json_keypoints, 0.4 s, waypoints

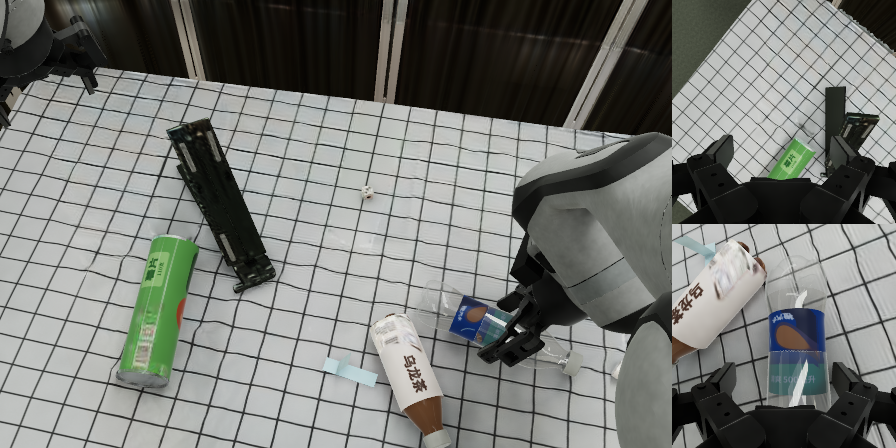R 427 -169 49, -11 46 -88, 92 -29 -27, 85. L 491 369 328, 19 15 -97, 62 -78 0, 85. Camera 81 -12 864, 50 8 -86, 16 -99 0
{"right": {"points": [440.4, -224.0, 154.5, 378.6, -153.7, 62.9, 475.1, -183.8, 34.8]}, "left": {"points": [468.5, 350.9, 444.7, 523.8, 327.8, 328.3, 458.4, 409.7, 328.2]}}

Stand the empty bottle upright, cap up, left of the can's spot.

{"right": {"points": [448.1, -227.1, 138.2, 387.9, -155.8, 46.3, 485.1, -185.5, 19.7]}, "left": {"points": [468.7, 350.9, 444.7, 523.8, 327.7, 328.2, 458.3, 409.8, 328.2]}}
